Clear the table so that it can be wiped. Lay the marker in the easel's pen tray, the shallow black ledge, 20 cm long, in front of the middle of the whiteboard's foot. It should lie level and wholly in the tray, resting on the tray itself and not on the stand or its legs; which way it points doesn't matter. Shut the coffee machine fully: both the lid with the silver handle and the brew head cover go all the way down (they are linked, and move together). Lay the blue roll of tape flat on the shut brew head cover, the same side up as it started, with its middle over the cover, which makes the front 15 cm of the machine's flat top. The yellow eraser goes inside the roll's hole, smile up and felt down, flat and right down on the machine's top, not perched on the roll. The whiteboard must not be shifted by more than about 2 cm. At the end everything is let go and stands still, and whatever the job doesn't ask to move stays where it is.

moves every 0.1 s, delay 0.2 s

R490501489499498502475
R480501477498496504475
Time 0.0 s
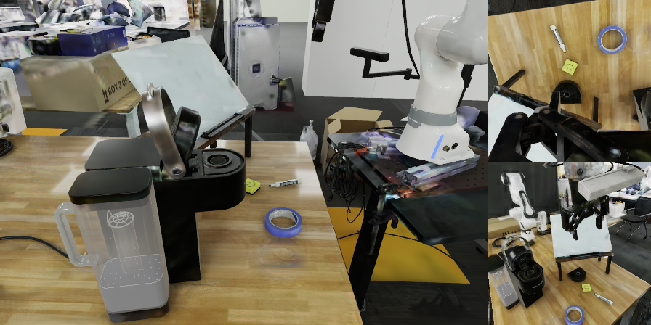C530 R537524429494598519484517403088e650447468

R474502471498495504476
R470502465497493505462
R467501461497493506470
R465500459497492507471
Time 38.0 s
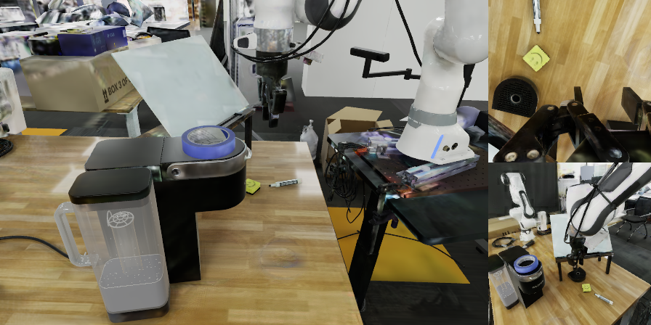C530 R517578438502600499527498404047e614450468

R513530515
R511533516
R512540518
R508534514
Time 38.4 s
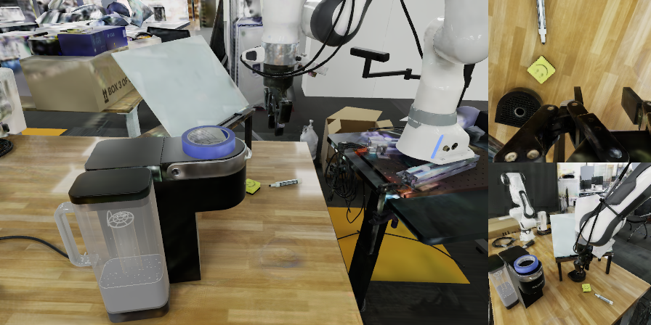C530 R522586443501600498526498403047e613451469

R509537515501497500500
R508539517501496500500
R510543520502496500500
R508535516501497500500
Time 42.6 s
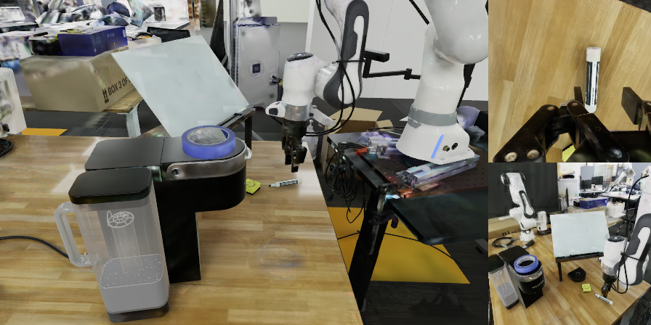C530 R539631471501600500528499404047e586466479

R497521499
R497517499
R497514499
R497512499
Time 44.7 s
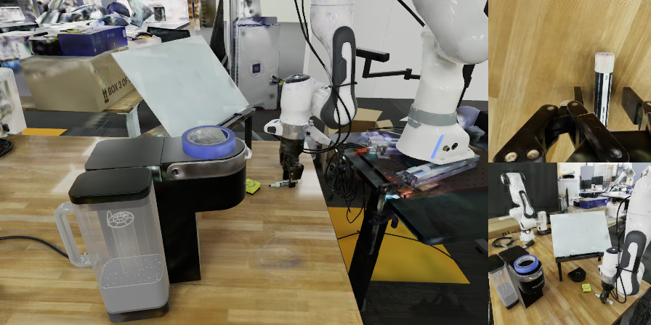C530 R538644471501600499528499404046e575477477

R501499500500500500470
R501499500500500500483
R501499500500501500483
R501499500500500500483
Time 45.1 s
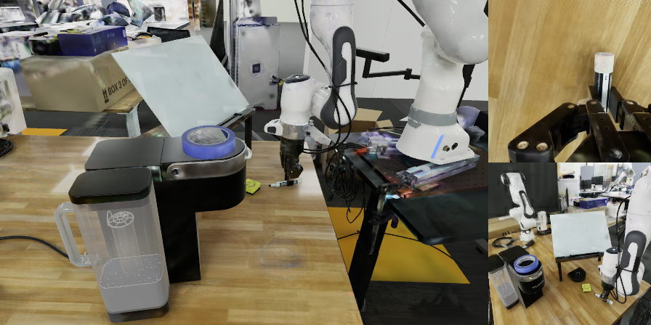C530 R538644471501600499528499404017e575477477

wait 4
R500483500500498500490
R499467500500496500490
R492446502502490500490
R486428505503485500490
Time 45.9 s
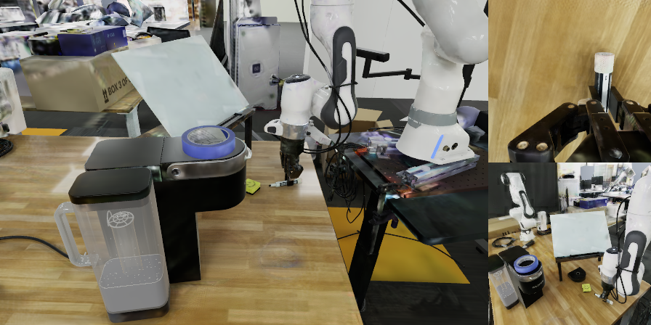C530 R538643471500600499529499404017e578475477

R477419510504480500490
R470418515504477501490
R468421516505476501490
R467426514505475501490
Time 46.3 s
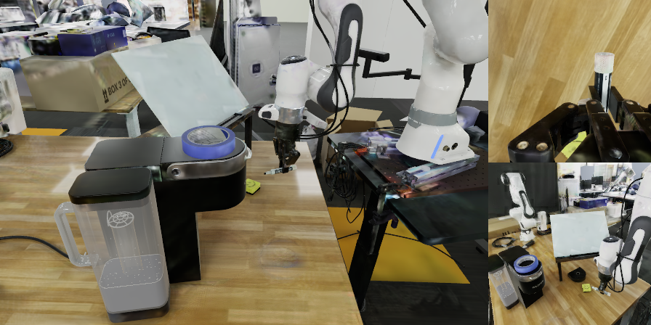C530 R530625471499600502543502410017e588465478

R465428510504475501490
R464429507503474501490
R457434507503475501490
R451440509502476501490
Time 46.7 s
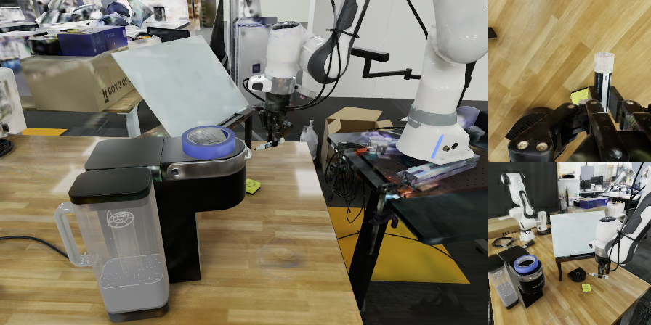C530 R520604474495600506564508424017e601456479

R450456511501479501490
R452471510500483500490
R457483509499486499490
R463492507498489498490
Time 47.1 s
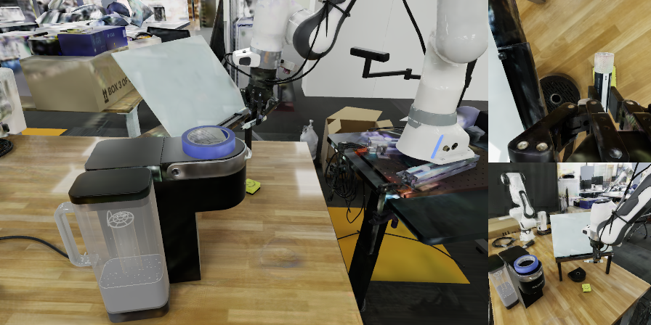C530 R506589477489599510579515441017e605454478

R467499505498491498490
R471503505498492498490
R475504505498493498490
R478503506499494498490
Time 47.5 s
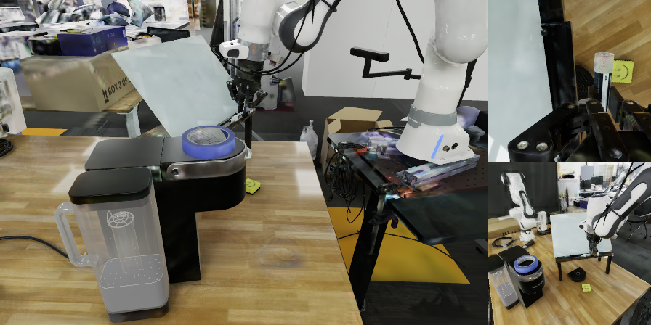C530 R497587478487599509584516447017e602456479

R481501507499495498490
R482500507499495498490
R483500508500495498490
R484500508500495498490
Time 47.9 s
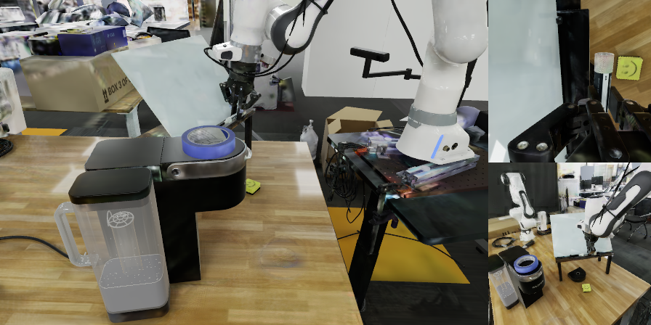C530 R493588479487599508585515450017e598458481

R485500508500495498490
R488499507500496498490
R490499507500496498490
R492498507500497498490
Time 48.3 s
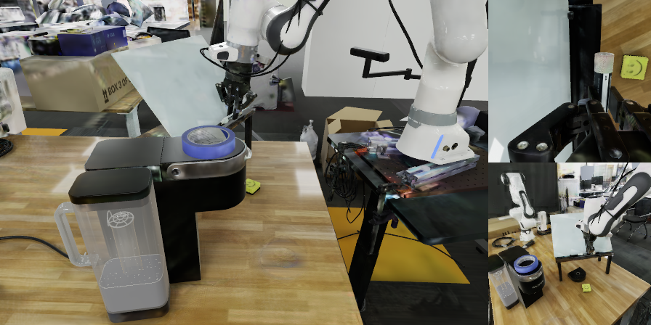C530 R490589479486599507586515452017e596459482

R493498507500497498490
R494498507500497498490
R494498506500497498490
R494499505
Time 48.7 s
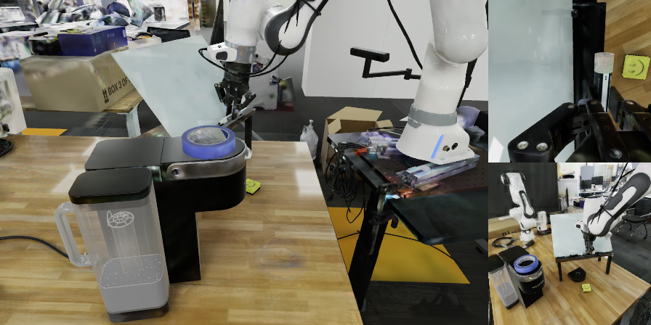C530 R490589480487599508587515452017e596459482

R495500502
R497500499
R500500498
R501500498
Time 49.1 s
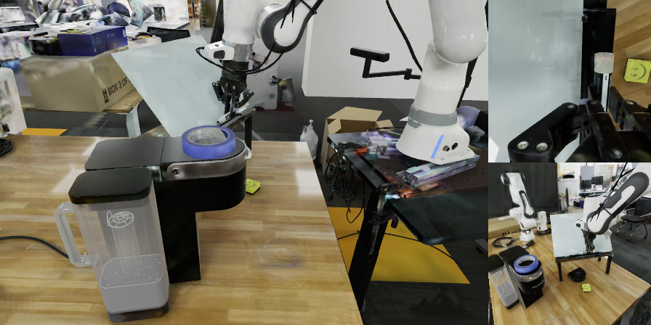C530 R488588481488599507588514454017e595460483

R502499499
R502499499
hold
hold
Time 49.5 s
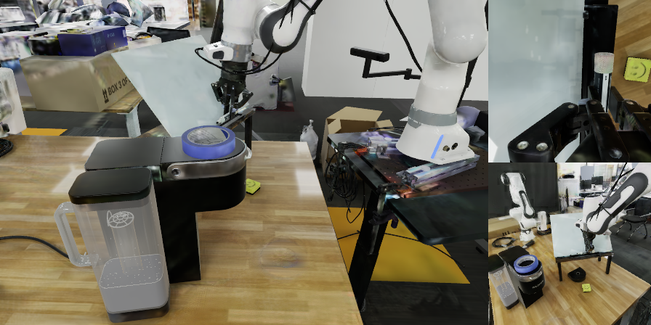C530 R488589481488599507588514454017e594461483

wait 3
R500502501
R499505502
R498507502
R497508503
R497510503
R496512503
R495511503
R494509503
R493506502
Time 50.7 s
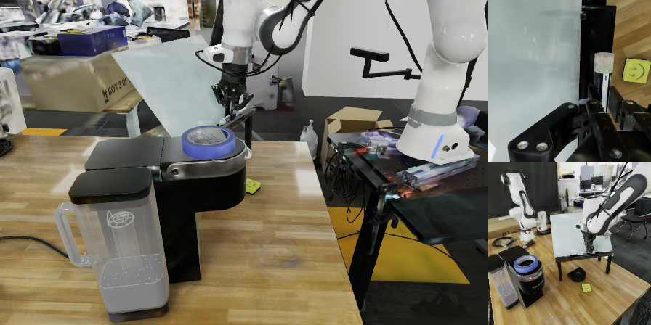C530 R489591481489599507588513454017e594461484

R492504502
R491503502
R493503502500501502514
R495503500500501501509
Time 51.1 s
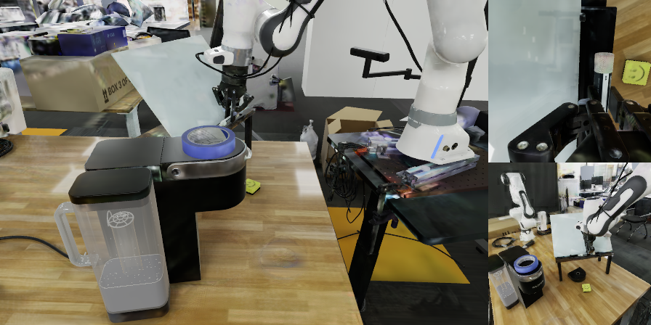C530 R488592481489599507588513455017e593462484

R497502499500501501509
R498501498
hold
hold
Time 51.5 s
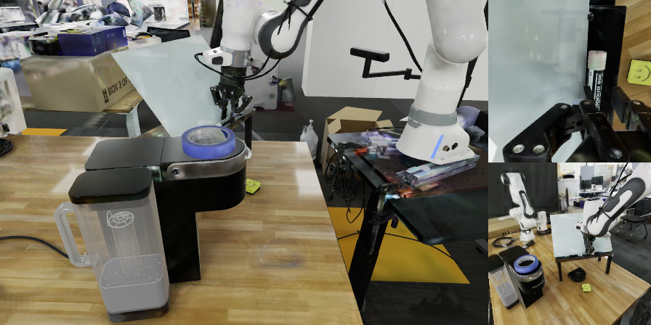C530 R487592482487599507588514454026e592462484

hold
hold
hold
hold
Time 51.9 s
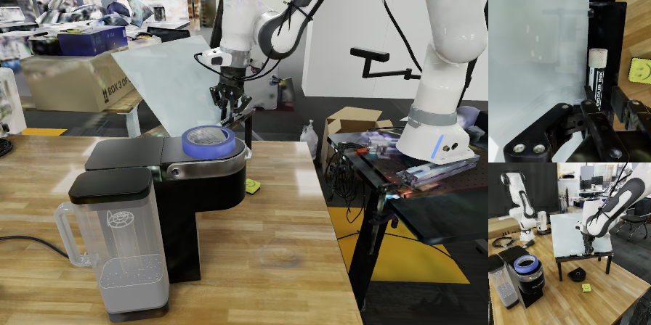C530 R487593482487599507588514454026e592462484

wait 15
R504488499500501499500
R506476497500502499500
R514471491500509499509
R522469485499517498509
R530475478498523497516
R535483474497525497508
R535494474496526497515
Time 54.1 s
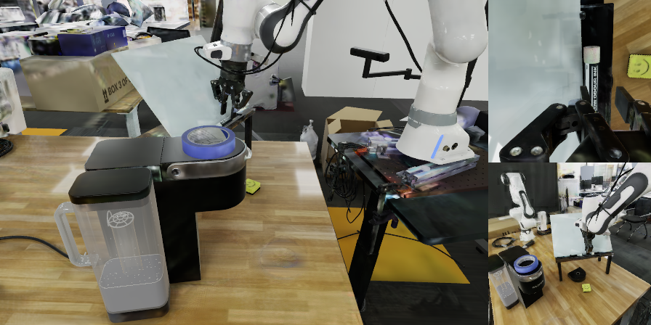C530 R489586479488599510581515444035e596459482

R534502476496527497508
R530510480495528497514
R525514483495528497506
R520518486495528497512
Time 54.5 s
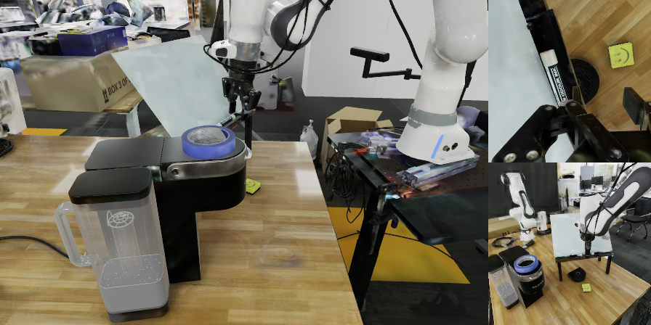C530 R497587472492599510564513424050e599457478

R515520487495528498506
R511524487495528498512
R507527487494528499507
R504530488494528499513
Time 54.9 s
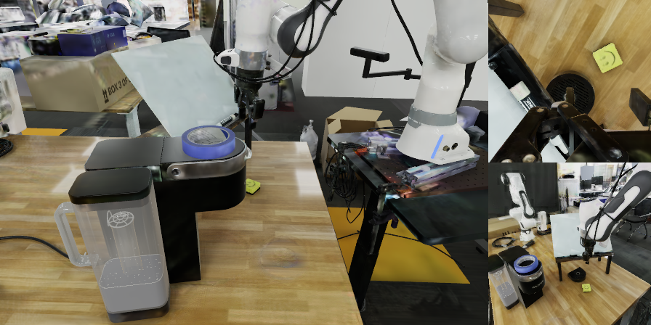C530 R503592470497599511540511409062e598457477

R502532489494528499507
R501532489494528500510
R500532489494528500500
R499532490494528500500
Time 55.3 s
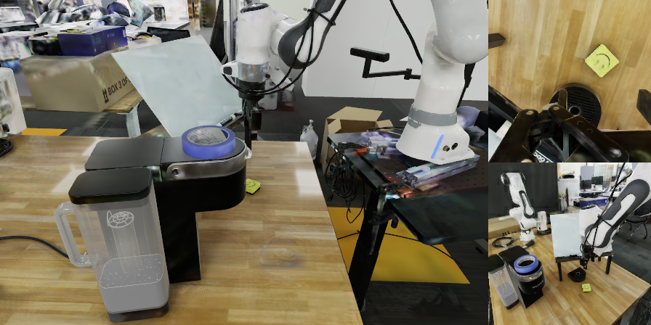C530 R505601468500600508514508401075e594460476

R499532491494528500500
R499533491494528500500
R498534491494528501500
R498533491495526501500
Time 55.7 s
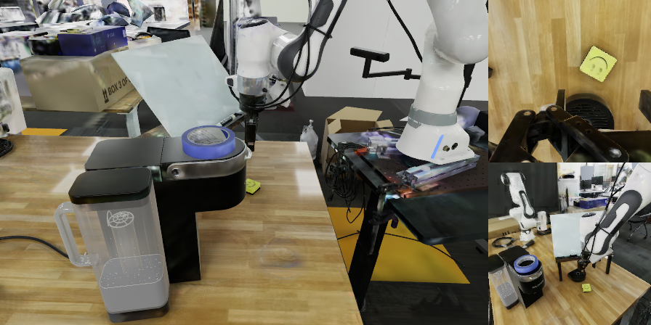C530 R506610466501600505486505401078e589464476

R498531492495523501500
R498527493496520500500
R497519494496515500500
R496515495497512500500
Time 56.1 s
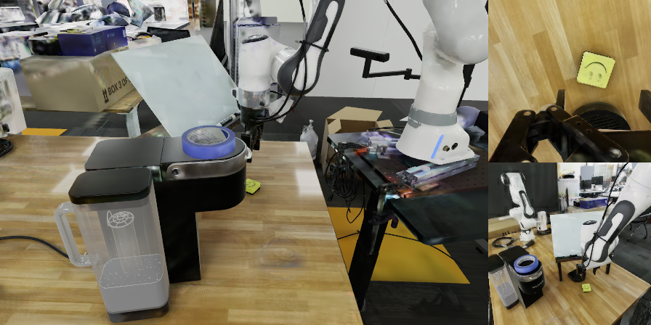C530 R507619465500600502464502407078e584468475

R495512495497510500500
R495512495497510500500
R495512495497509501500
R495513495497509501500
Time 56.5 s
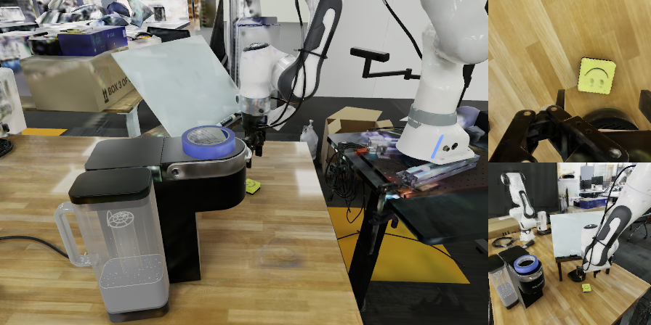C530 R508622465501600501455501411078e582470475

R495514495497509501500
R496512495498508500500
R496509496498506500500
R495506496498504500500
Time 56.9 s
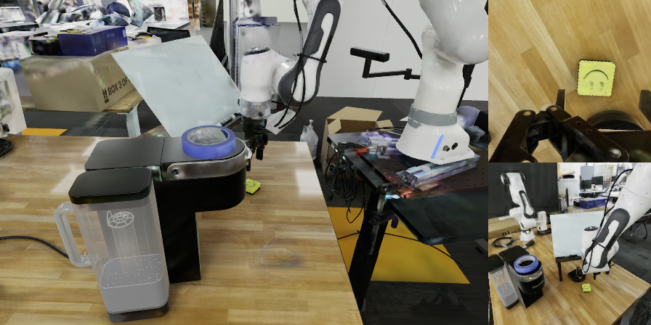C530 R508625464500600500449500414078e581471475

R494504497498503500500
R494503497498503500500
R494503497498503500500
R495503497
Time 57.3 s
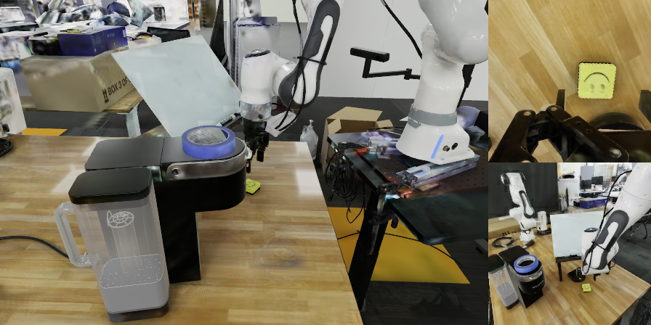C530 R508626464500600500448500415078e580472474

R497503498
R498502500
hold
hold
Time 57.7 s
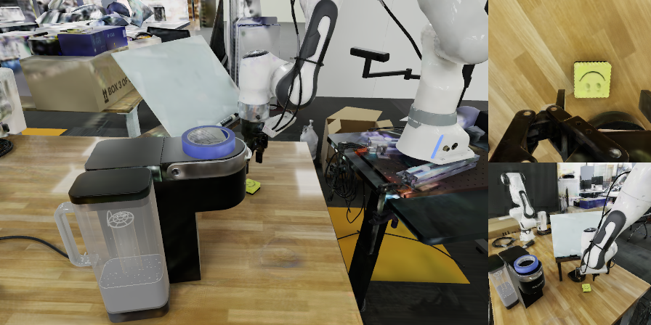C530 R506627463500600499445499416078e579473474

hold
hold
hold
hold
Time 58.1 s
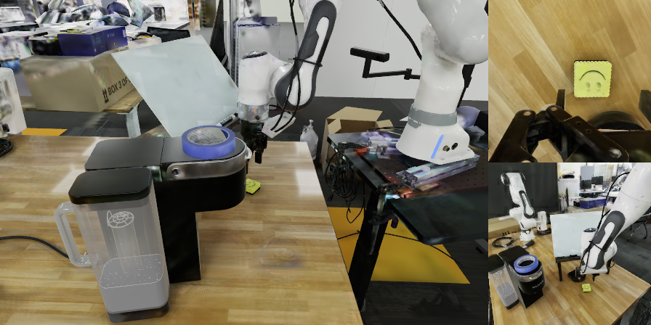C530 R506627463500600498446499416078e579473474

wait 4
R500512500
R500522501
R499530501
R497528501
R496527501
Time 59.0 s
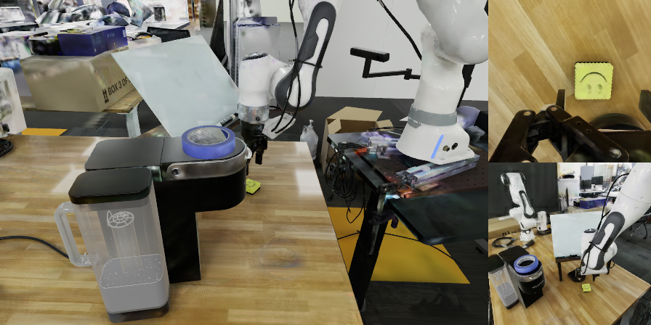C530 R507630463500600498446499416078e577475474

R495523500
R495520500
R496518499
R496516499
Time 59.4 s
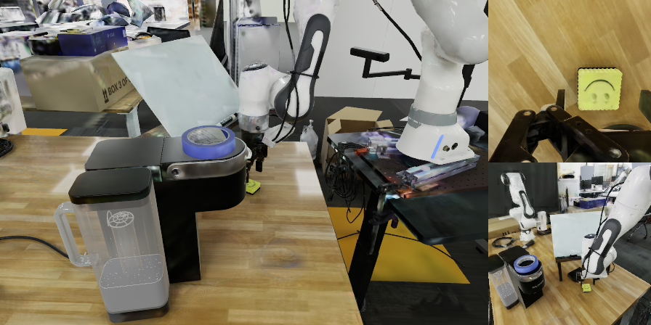C530 R507636464501600498446498416078e574479474

R496515499
R496514499
R497514499
R497512500
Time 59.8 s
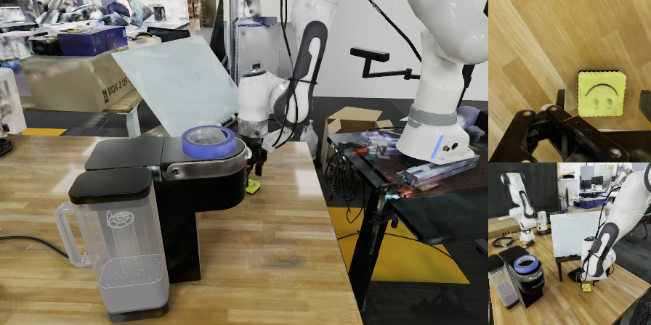C530 R507640464501600498446498416078e572482474

R497509500
R497507500
R497505499
R497504499
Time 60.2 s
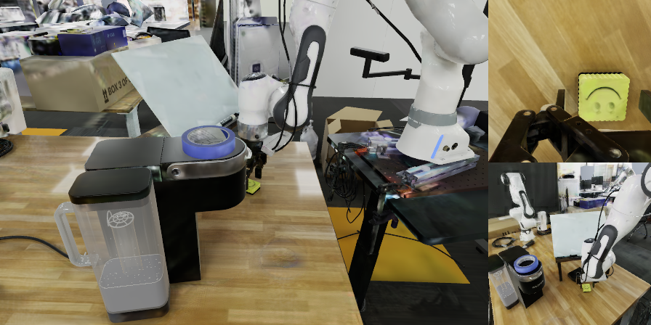C530 R507642464501600498446498416078e571483474

R498504499
R498504499
R498504500
R499503500
R499502501
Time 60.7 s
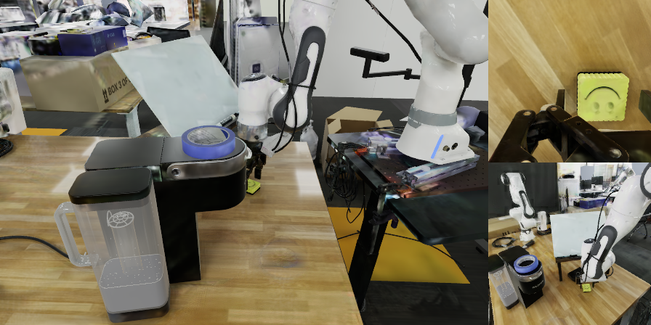C530 R506642463500600498446498416078e570484473

hold
hold
hold
hold
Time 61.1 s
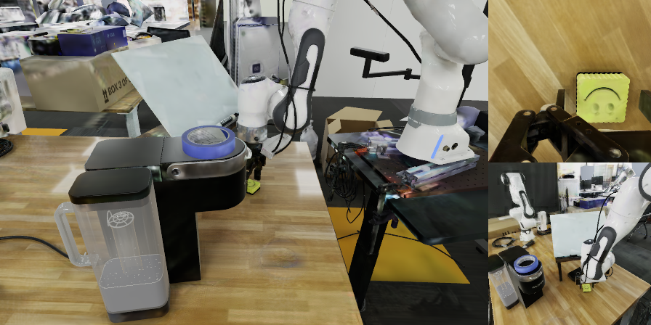C530 R506643463500600498446498416078e570485473

hold
hold
R501499500500500500460
R501499500500500500460
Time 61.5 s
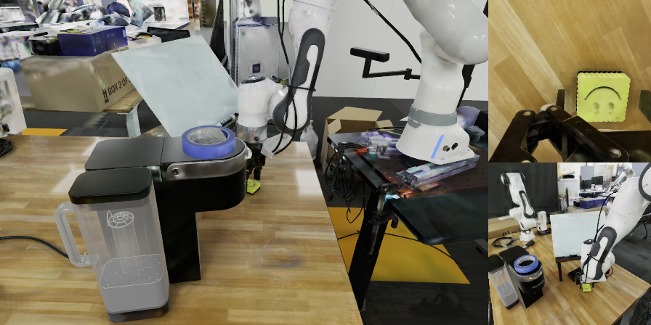C530 R506643464500600498447499415078e570485473

R501499500500501500460
R501499500500501500460
R501499500500501500460
R501499500500500500460
